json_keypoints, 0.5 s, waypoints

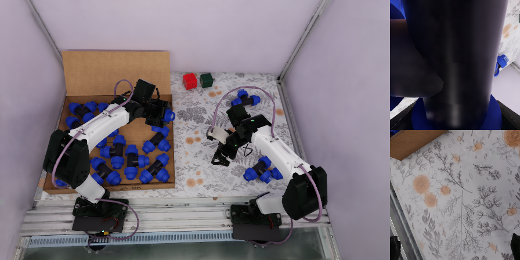R 204 -134 152, -3 42 -91, 92 -34 -18, 92. L 345 74 173, 35 -56 -75, 85 -14 51, 55. Camera -182 3 989, 50 -5 -87, 3 -100 7
{"right": {"points": [207.1, -184.8, 261.0, 152.1, -115.6, 162.3, 256.1, -153.3, 141.9]}, "left": {"points": [303.1, 141.5, 263.1, 377.4, 68.8, 192.4, 313.5, 79.2, 154.4]}}

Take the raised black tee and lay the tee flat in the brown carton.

{"right": {"points": [174.8, -198.3, 242.1, 112.4, -188.4, 125.5, 225.2, -186.9, 119.9]}, "left": {"points": [323.8, 156.6, 256.6, 378.8, 109.6, 156.4, 321.6, 114.4, 140.4]}}
